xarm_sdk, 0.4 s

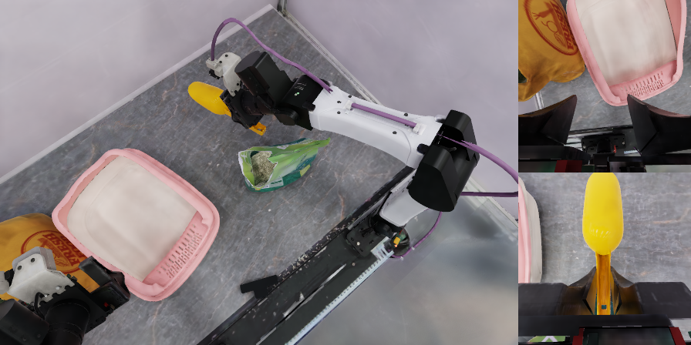R 442 -161 167, 67 27 -69, 31 -95 -7, 21. L 283 281 239, 62 -8 -78, -10 -100 2, 82. Camera 147 -2 801, 21 -16 -96, -62 -78 0
right.set_servo_cartesian([441.6, -161.0, 167.4, -174.1, -46.0, 13.7])
right.set_gripper_position(219)
left.set_servo_cartesian([283.4, 281.4, 239.1, 178.6, -38.8, -4.6])
left.set_gripper_position(850)

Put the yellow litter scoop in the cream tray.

right.set_servo_cartesian([443.6, -116.4, 184.1, -173.3, -45.1, 13.6])
right.set_gripper_position(0)
left.set_servo_cartesian([283.5, 281.3, 239.3, 178.5, -38.9, -4.6])
